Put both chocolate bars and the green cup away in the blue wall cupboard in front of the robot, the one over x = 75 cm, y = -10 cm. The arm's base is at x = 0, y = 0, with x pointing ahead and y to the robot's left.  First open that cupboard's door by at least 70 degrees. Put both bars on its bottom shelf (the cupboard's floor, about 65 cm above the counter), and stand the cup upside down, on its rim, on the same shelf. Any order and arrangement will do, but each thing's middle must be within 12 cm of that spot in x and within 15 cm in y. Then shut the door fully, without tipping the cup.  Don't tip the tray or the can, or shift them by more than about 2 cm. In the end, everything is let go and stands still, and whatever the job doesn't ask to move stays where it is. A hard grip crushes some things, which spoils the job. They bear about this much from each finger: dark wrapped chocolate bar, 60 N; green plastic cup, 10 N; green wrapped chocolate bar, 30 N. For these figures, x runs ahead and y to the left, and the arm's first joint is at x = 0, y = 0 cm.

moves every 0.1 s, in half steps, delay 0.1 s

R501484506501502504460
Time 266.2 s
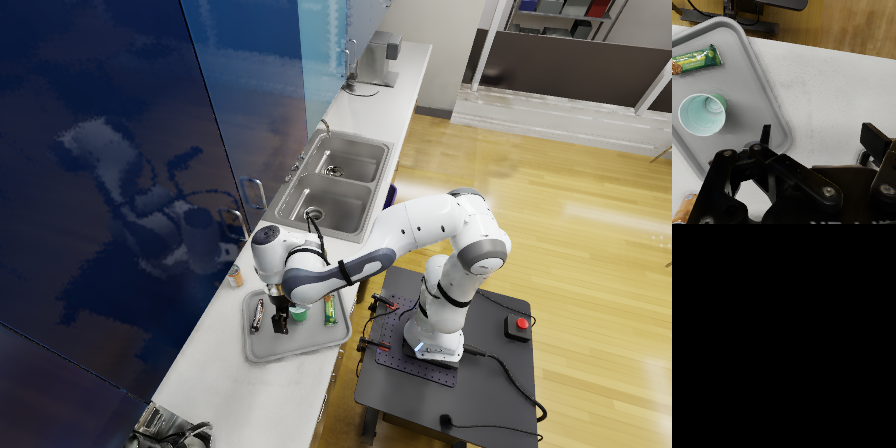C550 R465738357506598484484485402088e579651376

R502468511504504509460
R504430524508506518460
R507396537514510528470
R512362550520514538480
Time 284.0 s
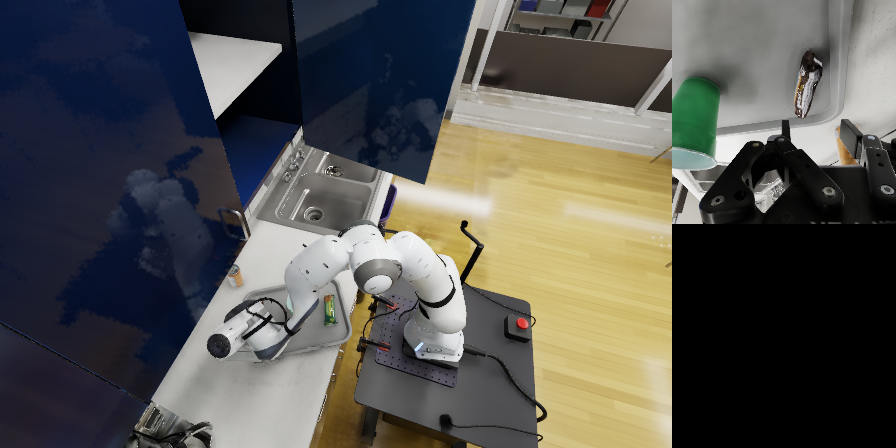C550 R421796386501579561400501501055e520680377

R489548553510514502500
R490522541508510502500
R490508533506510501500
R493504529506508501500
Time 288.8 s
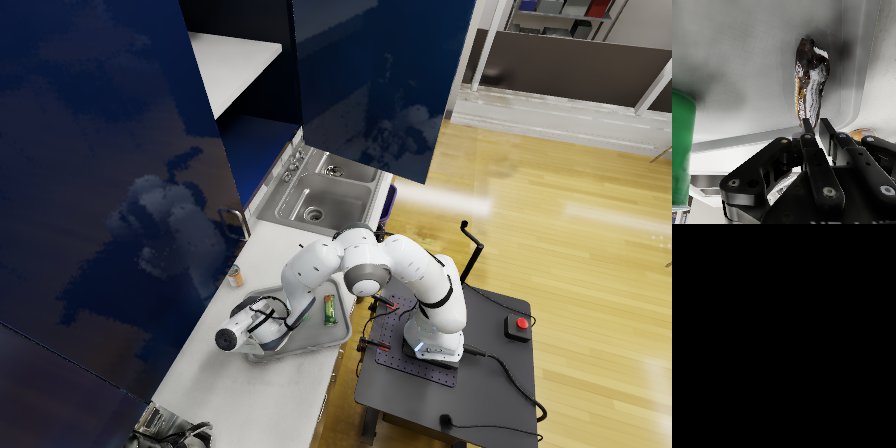C550 R420804398500578563400497504010e516685379

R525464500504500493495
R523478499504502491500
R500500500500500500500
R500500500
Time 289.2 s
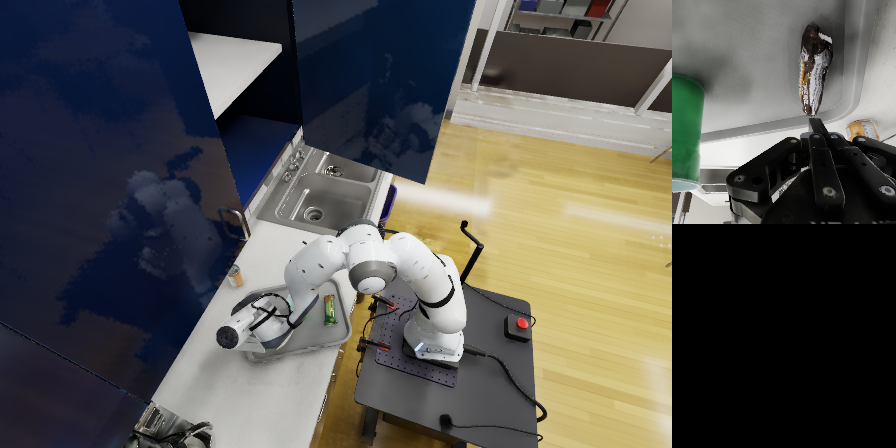C550 R422801398500578563400497503001e519682379

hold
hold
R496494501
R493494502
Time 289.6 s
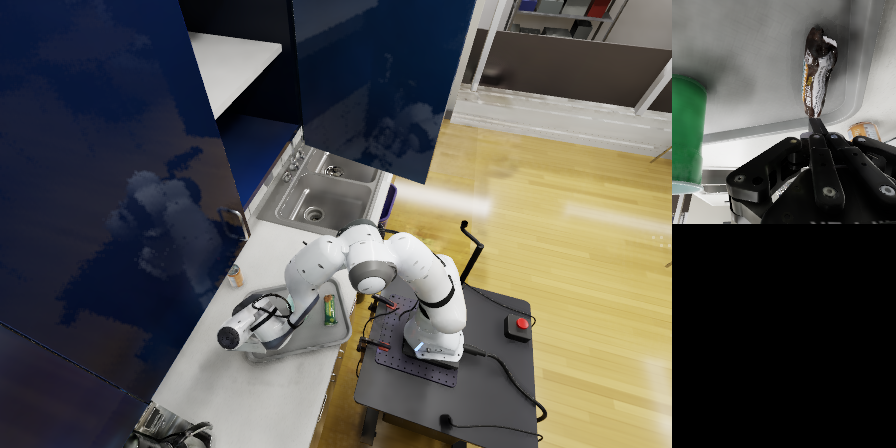C550 R423802397500578563400498503001e519682379

R493494502
R491498502502500500540
R489504502502498500540
R487510503502496499540
R483516502503494497540
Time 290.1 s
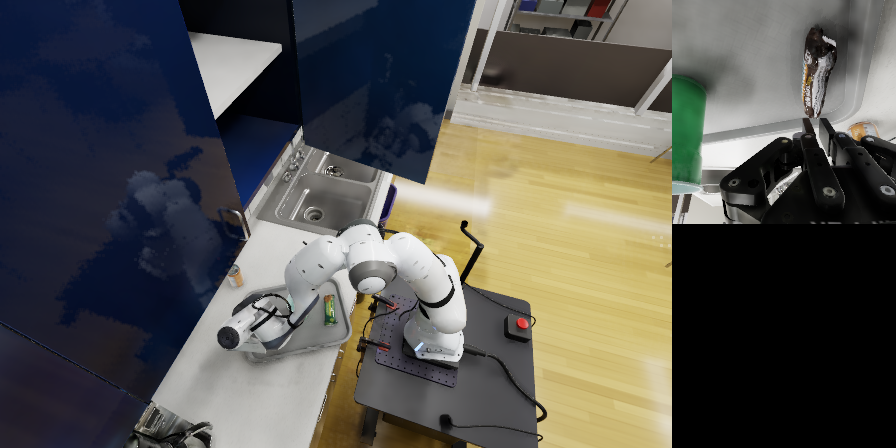C550 R423802397500578563400497503018e518682379

R481524502503494497532
R479530501503492497523
R479538501503492497513
R479544501503494497500
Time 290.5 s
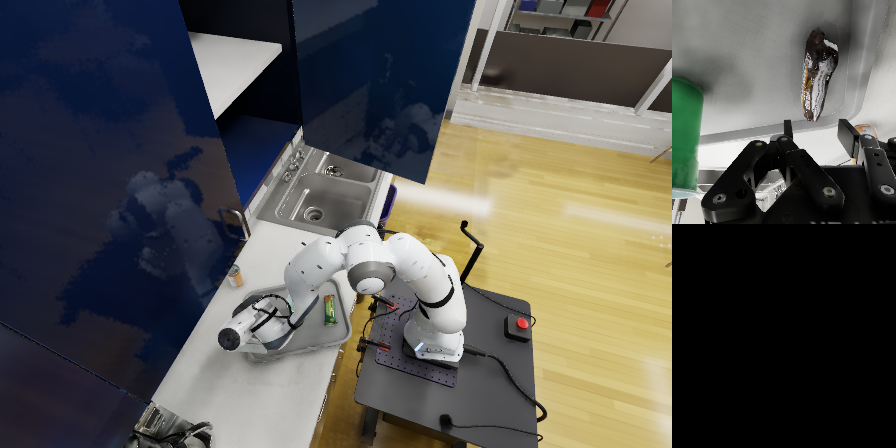C550 R422804398499577563400498501053e518683379

R481554503503496497500
R480560505
R480560507
R480558505
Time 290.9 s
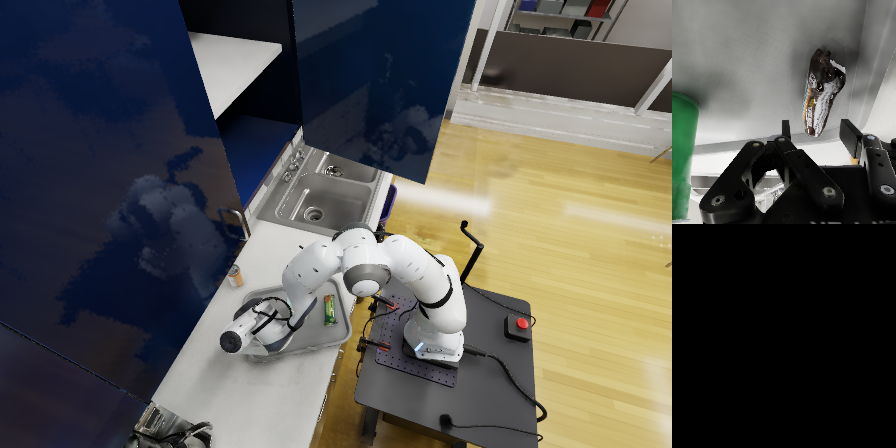C550 R422811398500578563400500499054e515686379

R481540503
R481524502
R482512500503498503460
R482506500503498503460
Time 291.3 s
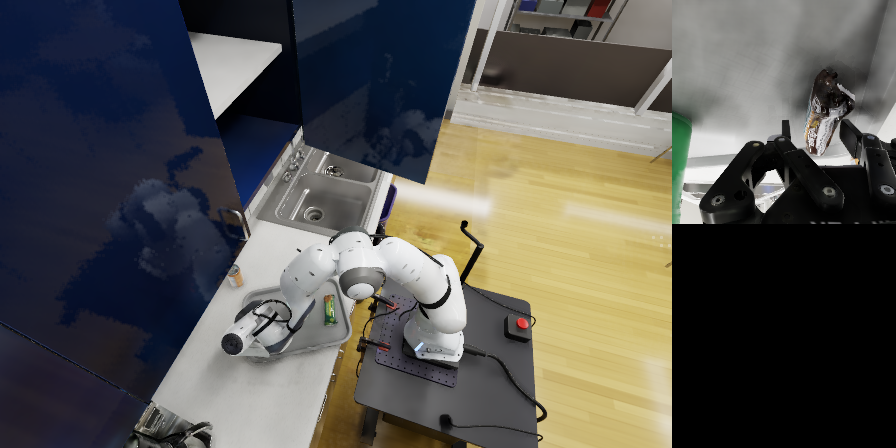C550 R422816398500578563400501499054e513690379

R483504502503498503460
R487506501504500501460
R492506500504500501470
R496506501502500500479
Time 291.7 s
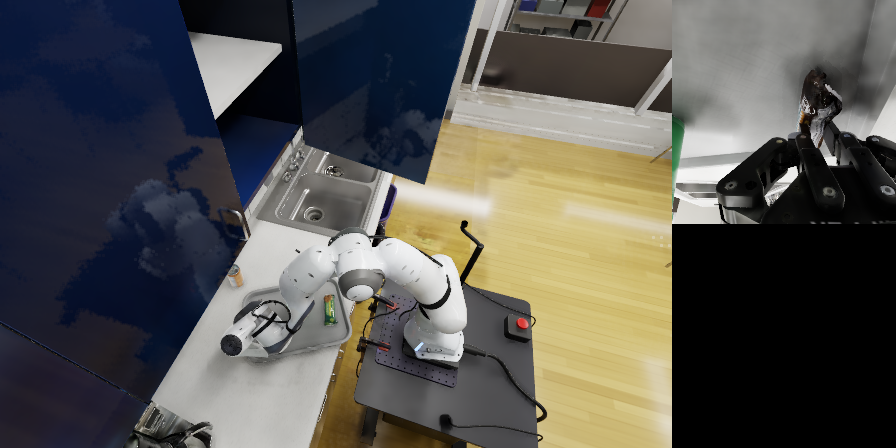C550 R420816398498577564400499498019e512690378

R500506500502500499484
R504506501500502498484
R504506501500502498484
R504506501
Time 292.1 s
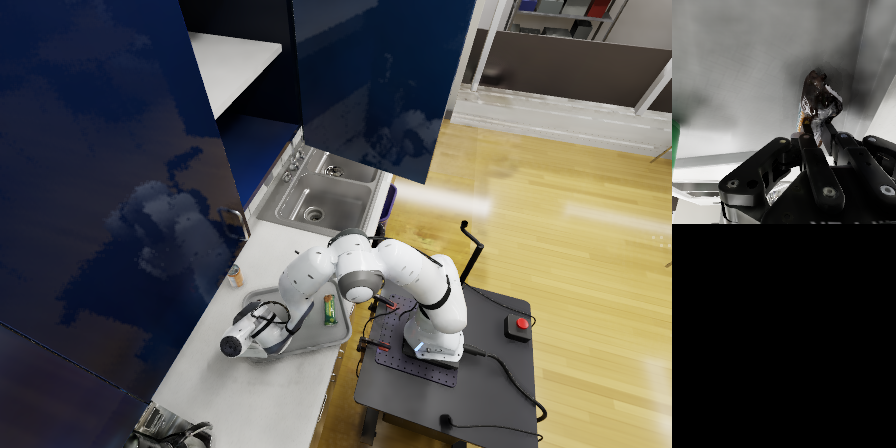C550 R419816398498576564400499498016e512691378

R506506501
R506504501
R506504501
R506504501
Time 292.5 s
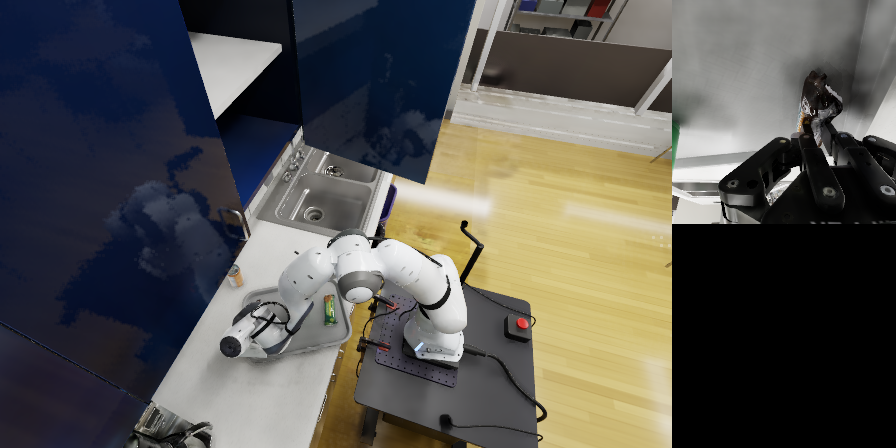C550 R419816398498576565400499498016e512691378

R506502501
R506502501
R506502501
R506502501
R506502501
R506502501
R506502499
R504502499
R504502499
R504502499
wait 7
R502496499
R502492499
R502488499
R500482498
R500482498
R500482498
R499482498
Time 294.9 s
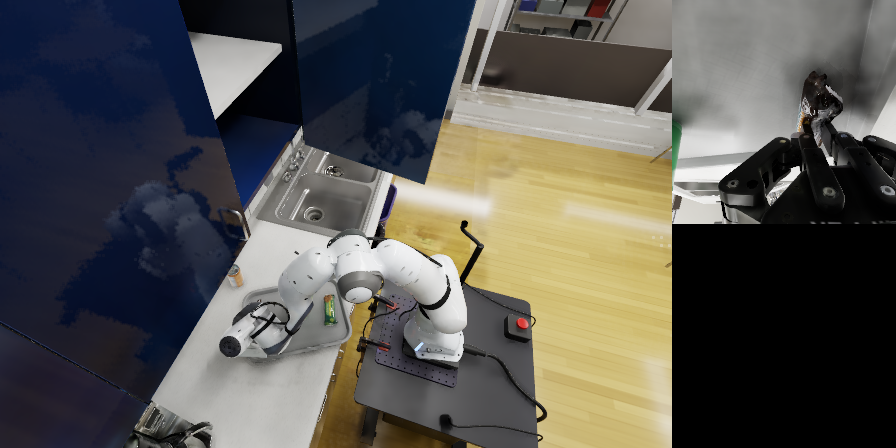C550 R420817399499576565400500499016e512692378

R499482498
R499482498
R499482498
R499482498
R499484498
R496484499
R496484499
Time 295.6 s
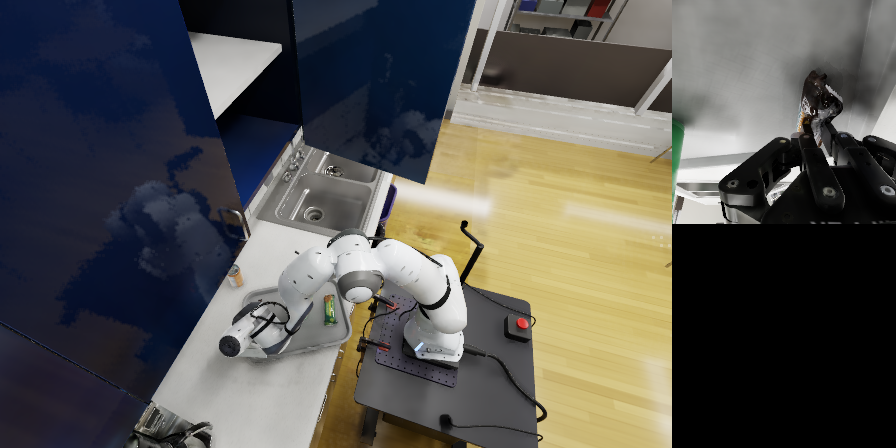C550 R420816398500576564400500500016e512692378

R498486501
R500488502
R501494502
hold
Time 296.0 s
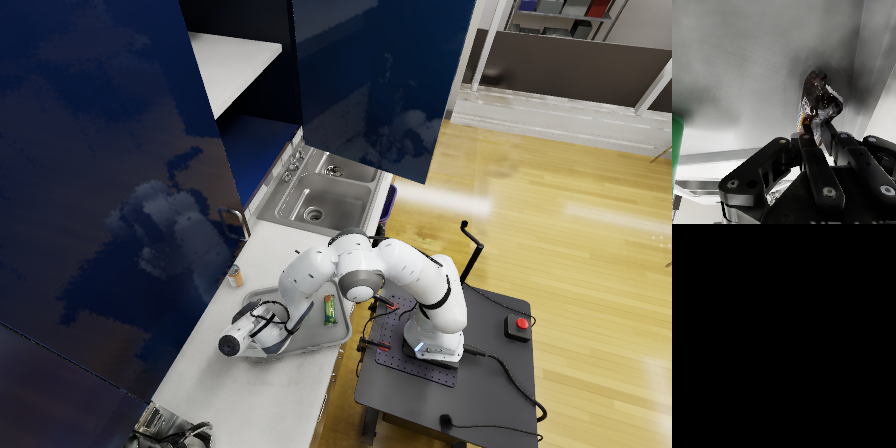C550 R420815398499577564400500499016e512691378

hold
hold
hold
R496500501
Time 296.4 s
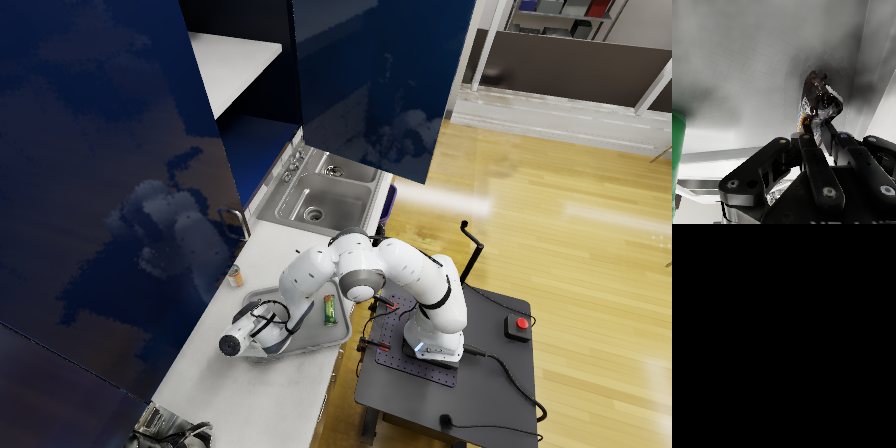C550 R420814398499576564400500499016e513690378

R496500501
R496500501
R496500501
R496500501
R496500501
R500480500
R502460499
R509430498
R519408497
R538394495
R553388494499504498490
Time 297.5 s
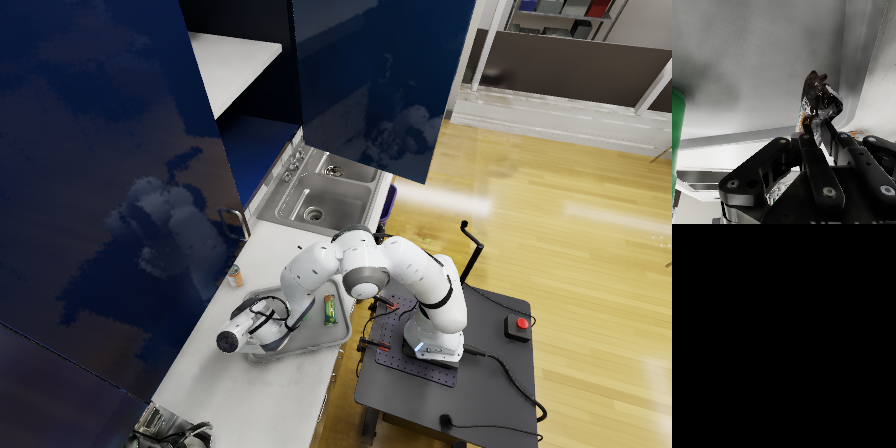C550 R419807399498576565400499498016e515687378

R580378501499510498490
R601368508499514498490
R617360516499516498490
R625354518499516498490
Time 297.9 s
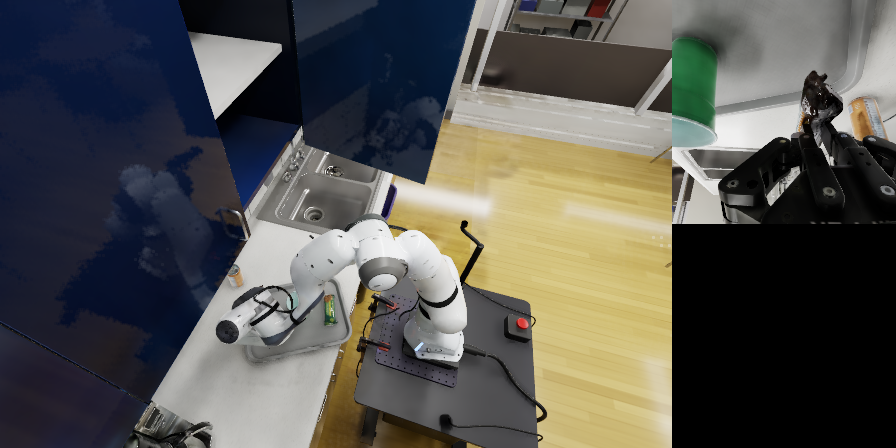C550 R427787400501576565400499503016e526673378

R626350523498512500490
R622348524498508500490
R615346526498500500490
R606344528500494500490
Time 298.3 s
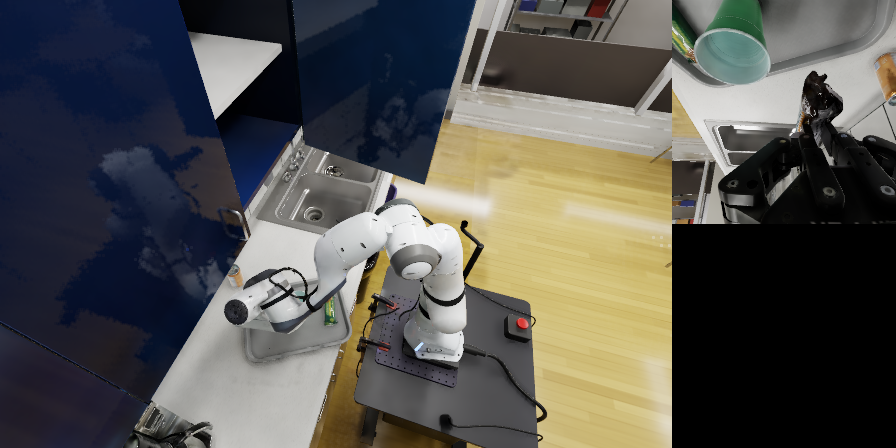C550 R442764404506576565400499510016e545660378

R595342532500484500490
R587340534500478500490
R577338537500468500490
R569338539502462500490
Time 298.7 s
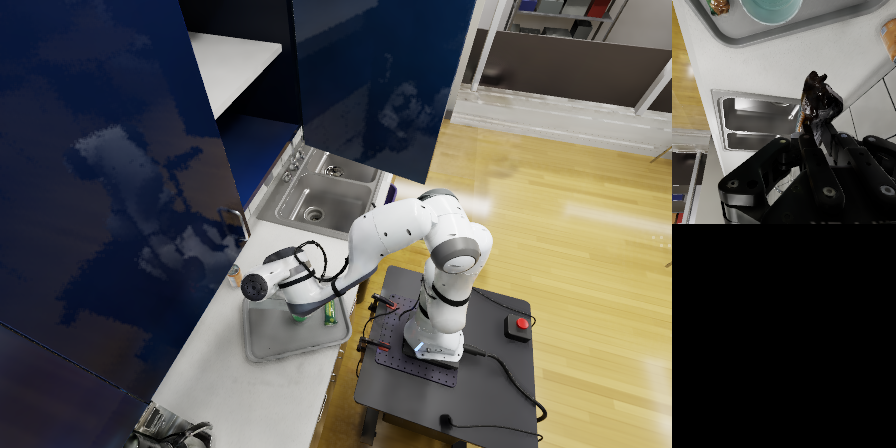C550 R452742409502575566400499504016e564653377

R562338542501456502490
R554340542501454502490
R548342541499450504490
R542342539499448504490
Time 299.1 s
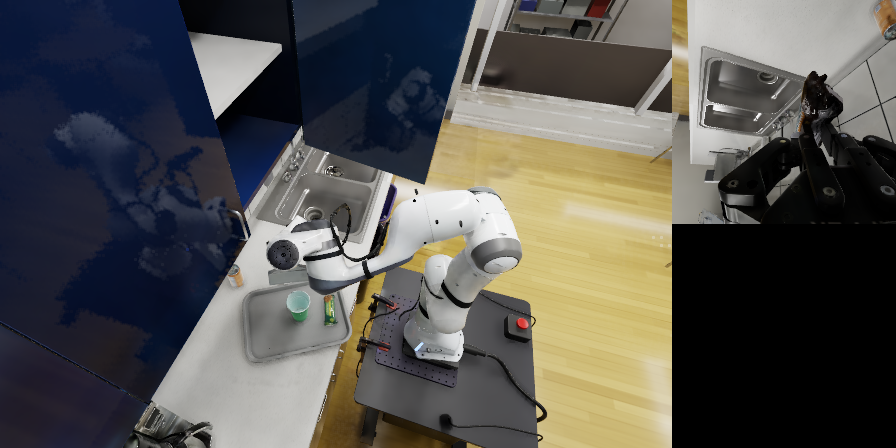C550 R462713417488573567402500481016e590651377

R538342538499448504490
R537342536501448504490
R531342532501448504490
R525338531501446506490
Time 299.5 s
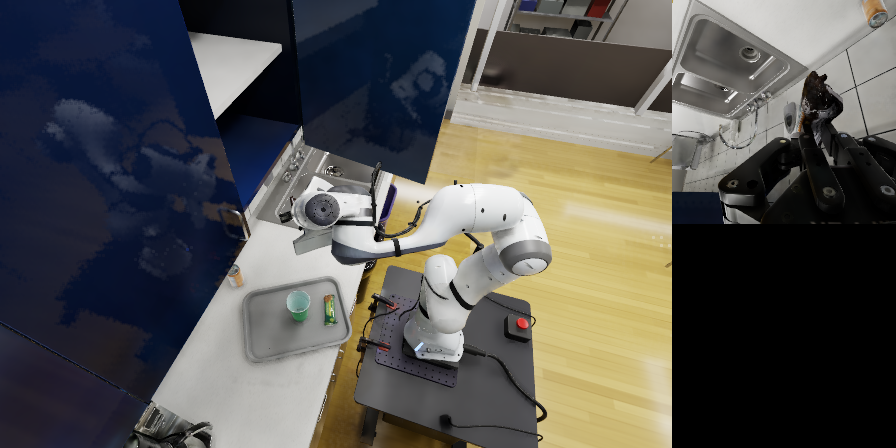C550 R471688425472572563409501458016e608655378

R518332535501446504490
R511330540501448504490
R483340560499452504490
R454352577500456502490
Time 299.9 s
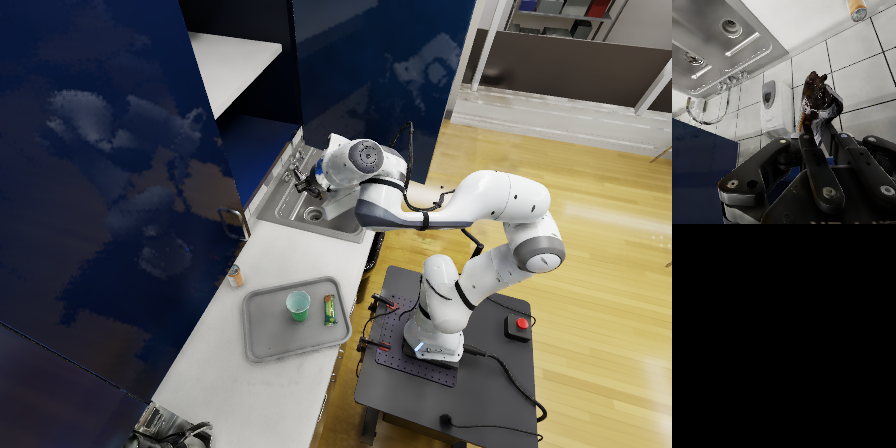C550 R477663431455571554423500436016e617658382

R408394599500468500490
R370430612500478498490
R336466616500490498490
R319488618
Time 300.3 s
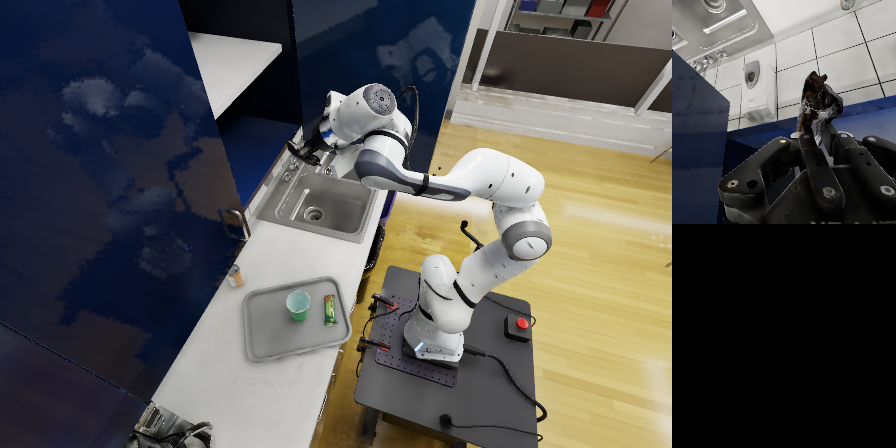C550 R472649446446572544435498424016e610656388

R322494613503502497490
R331492609
R359486587504504499490
R384482570506502499490
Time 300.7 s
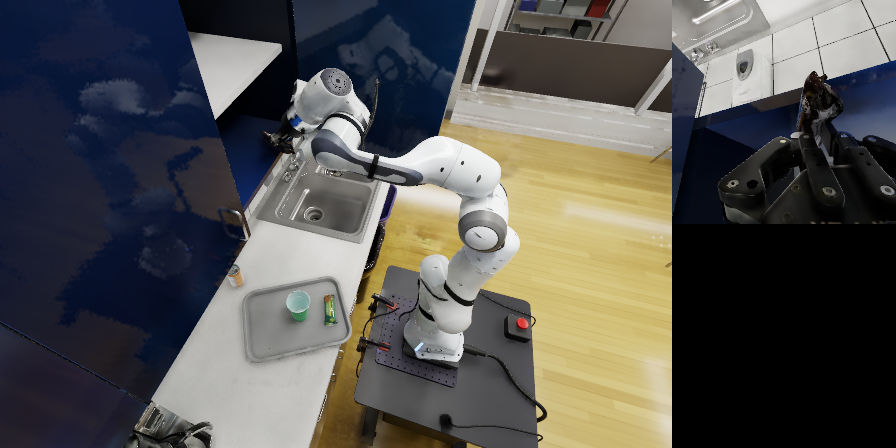C550 R451653462448575542435497424016e587651390

R414488547504502499490
R434494533504502499490
R451502523503502497490
R462506520501500496490
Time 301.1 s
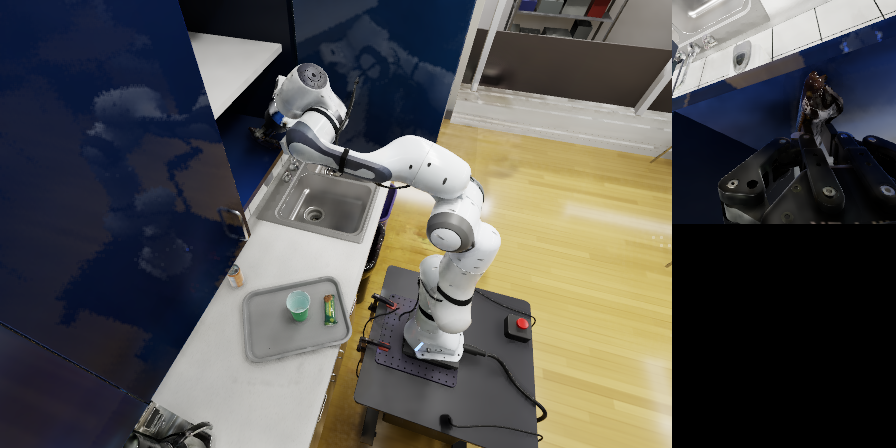C550 R441655469450576542435498424016e572652390

R470502513
R479496511
R482494508
R484494504
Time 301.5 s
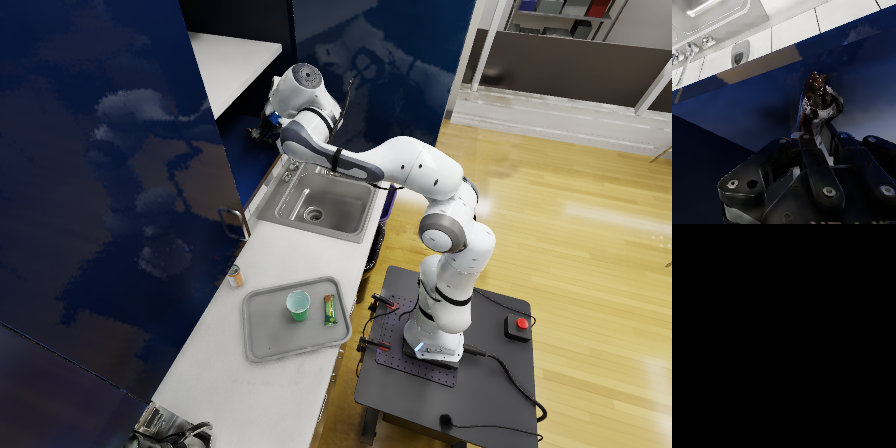C550 R439656470450576541435499424016e569652390

R484494504
R484494504
R486496505
R491496504
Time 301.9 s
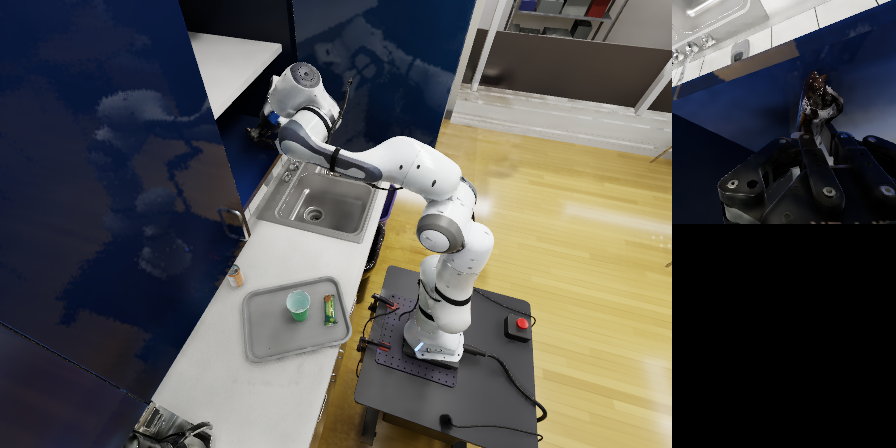C550 R438656471450576541435499424016e568653390

R495498503
hold
hold
hold
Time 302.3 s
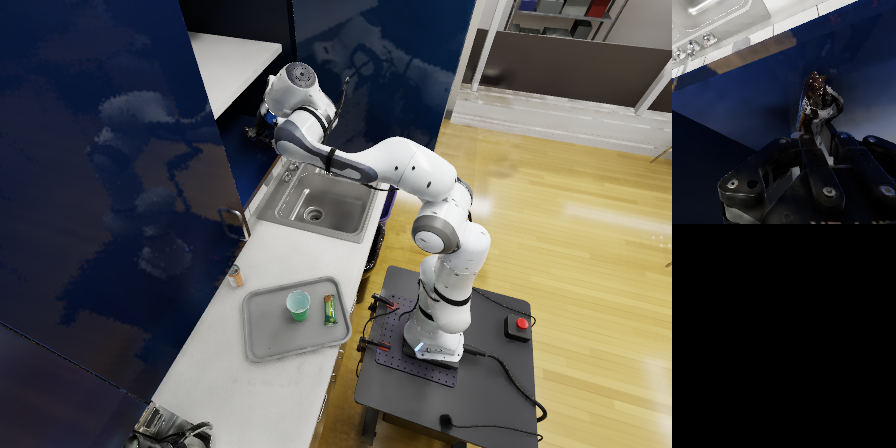C550 R437655471451576542434500424016e565653390

hold
hold
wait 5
R503500497498500500520
R503500497498500500520
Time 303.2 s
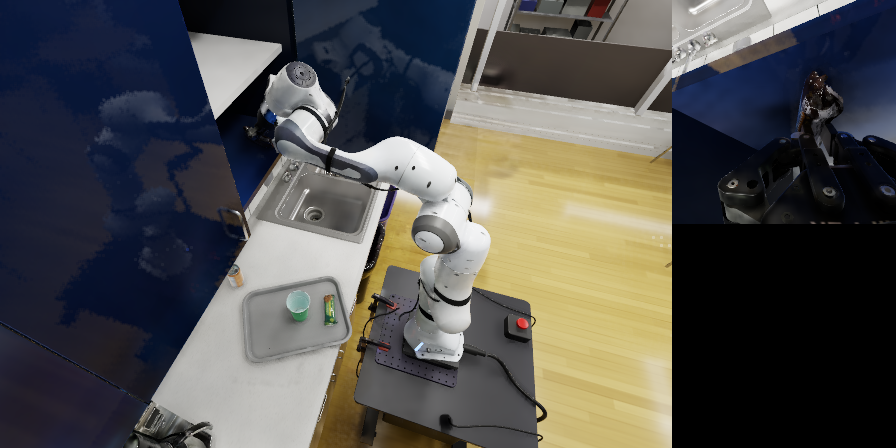C550 R437655471451576543434500425016e565653390

R500500498500500500520
R500500498500500500510
hold
hold
